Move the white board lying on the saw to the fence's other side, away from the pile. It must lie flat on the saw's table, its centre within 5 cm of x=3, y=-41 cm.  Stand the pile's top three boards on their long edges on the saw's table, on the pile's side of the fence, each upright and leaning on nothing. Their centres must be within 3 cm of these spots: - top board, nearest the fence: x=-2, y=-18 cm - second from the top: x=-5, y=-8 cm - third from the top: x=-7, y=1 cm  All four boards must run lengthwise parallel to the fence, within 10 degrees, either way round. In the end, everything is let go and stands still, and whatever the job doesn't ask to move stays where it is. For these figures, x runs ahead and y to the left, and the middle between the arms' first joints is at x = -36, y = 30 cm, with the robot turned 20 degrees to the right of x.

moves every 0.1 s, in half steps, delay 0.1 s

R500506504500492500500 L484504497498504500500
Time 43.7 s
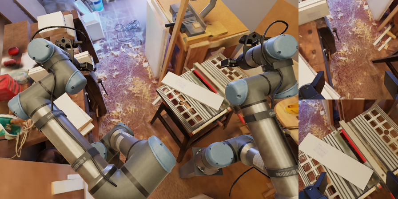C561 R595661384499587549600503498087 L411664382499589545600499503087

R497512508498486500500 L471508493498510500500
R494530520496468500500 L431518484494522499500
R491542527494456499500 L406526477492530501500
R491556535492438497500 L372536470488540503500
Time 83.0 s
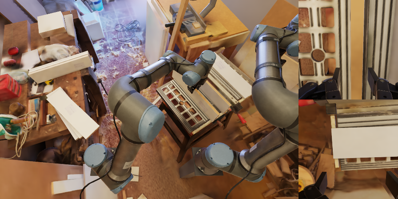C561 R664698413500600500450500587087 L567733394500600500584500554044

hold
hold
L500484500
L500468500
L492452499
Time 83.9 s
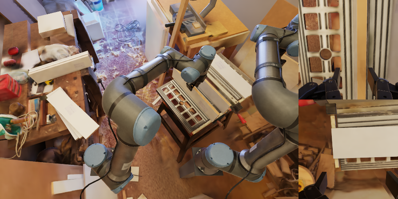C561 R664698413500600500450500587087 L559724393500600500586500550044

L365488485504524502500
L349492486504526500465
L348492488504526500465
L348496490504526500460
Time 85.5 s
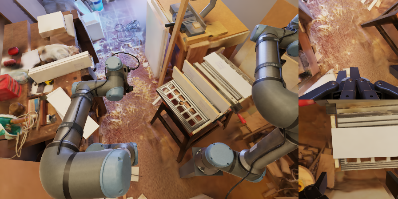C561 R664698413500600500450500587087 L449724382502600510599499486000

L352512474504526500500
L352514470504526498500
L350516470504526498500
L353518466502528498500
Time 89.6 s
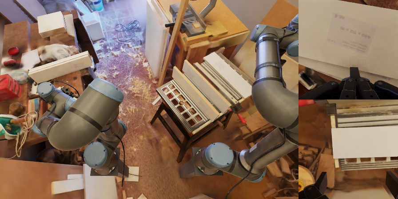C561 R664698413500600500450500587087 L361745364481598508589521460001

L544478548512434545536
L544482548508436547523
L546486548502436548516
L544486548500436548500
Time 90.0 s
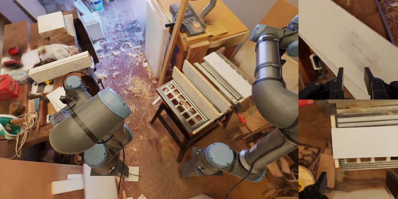C561 R664698413500600500450500587087 L369741373451587499587549499038

L546488548494436548500
L546492548490436545500
L546498548486442541500
L544504546485446537500
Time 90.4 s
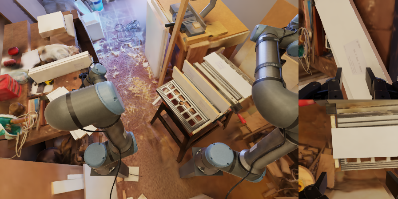C561 R664698413500600500450500587087 L376739380435571474567570525037

L535506535487462527500
L526506526490474517500
L513506511495490508500
L506504505
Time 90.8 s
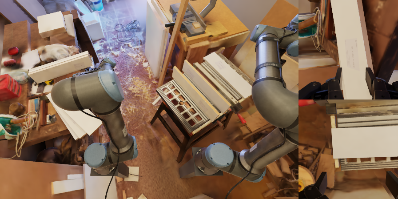C561 R664698413500600500450500587087 L382740387433557453547582533037

hold
hold
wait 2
L500508500495500506500
L502516502491500513500
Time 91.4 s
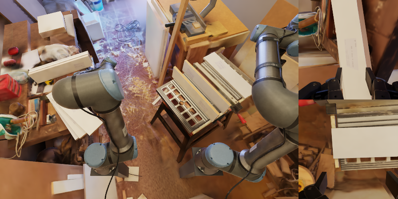C561 R664698413500600500450500587087 L382741387432556453546583532037

L502534502481498530500
L502548502474498544500
L496556500469498551500
L492554497469500549500
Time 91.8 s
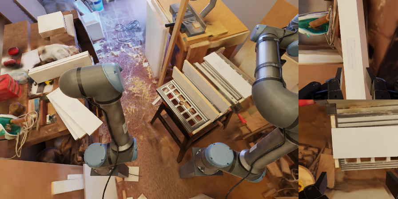C561 R664698413500600500450500587087 L382748387422531445524595519037

L487542491479500536500
L485532489486500523500
L472518475495500510500
L461514466
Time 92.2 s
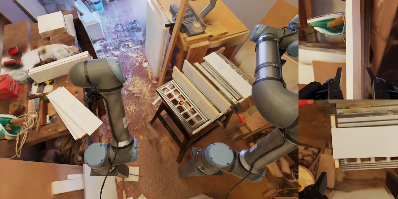C561 R664698413500600500450500587087 L380754385418511443508599509037

L459506462
L465502469
L480500482500500500462
L491500491500500500462
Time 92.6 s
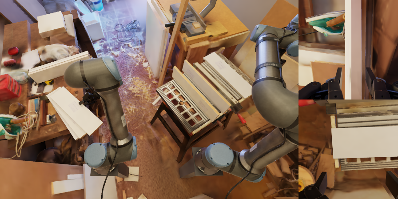C561 R664698413500600500450500587087 L373756378418510443507599508036

L498498500500500500464
L500498500500500500481
L500498500500500500482
L500498500500500500482
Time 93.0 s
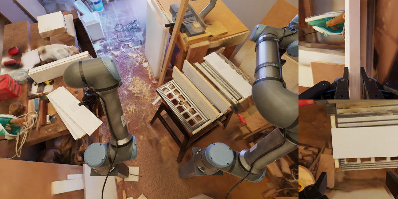C561 R664698413500600500450500587087 L373756378418510443507599508018

L502484500500500500482
L506470501
L520440504502500498490
L531420507504500496490
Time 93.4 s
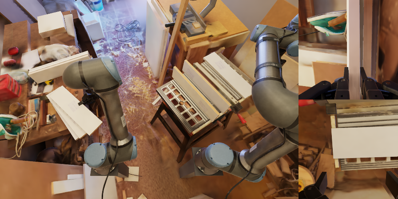C561 R664698413500600500450500587087 L373752378418510443507599508017

L551418509509502491490
L563432510513504489490
L596448507522506480490
L620454507528506475490
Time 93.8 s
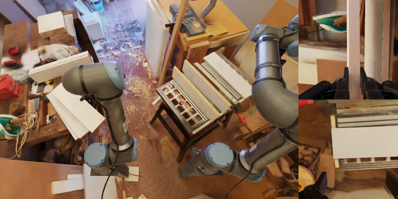C561 R664698413500600500450500587087 L385738380418520446514598516017

L643464501535508469490
L647470500535510467490
L649478494535510467490
L649482492533510465490
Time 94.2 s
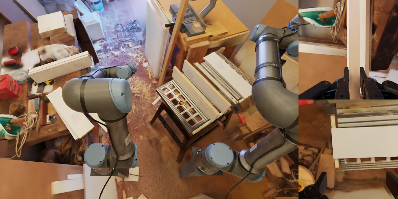C561 R664698413500600500450500587087 L412732380423548458535587535017

L652488488533508465490
L652490486533510465490
L652492484533508465490
L652492484531510465490
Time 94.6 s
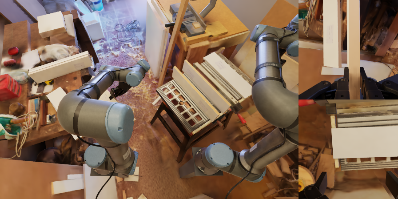C561 R664698413500600500450500587087 L437730378433569473553570548017

L652494482531508465490
L652494482531510465490
L652494482532508463490
L652494484530510463490
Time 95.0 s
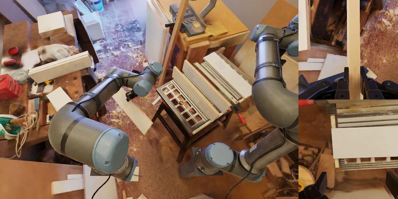C561 R664698413500600500450500587087 L468729374452588495571542557017

L654496484530508461490
L654496486530510461490
L653496492528508462490
L651496496525510464490
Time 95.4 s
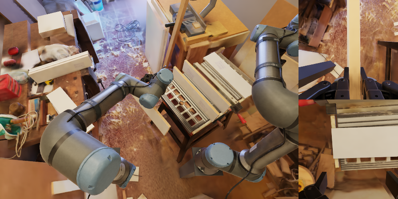C561 R664698413500600500450500587087 L497728372476596515581512558017

L644498503516508475490
L638496507512508483490
L639498521505504492490
L644498529
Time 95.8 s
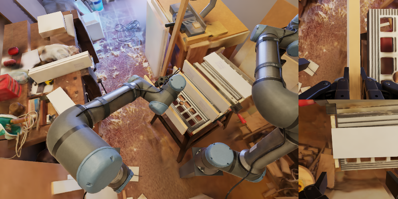C561 R664698413500600500450500587087 L519727373488597523584497555017

L633498540
L615500541
L577500535
L554500525
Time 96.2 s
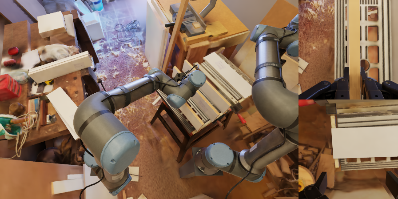C561 R664698413500600500450500587087 L544727380490597524584496554017

L523500512
L512500505
hold
hold
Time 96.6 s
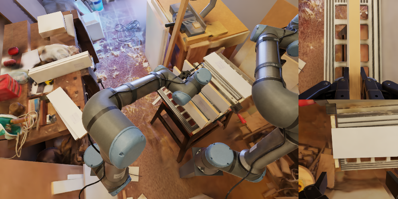C561 R664698413500600500450500587087 L547727382490597524584496554017

L500516500
L500530500
L500536500
L500530500
L500518500500500502527
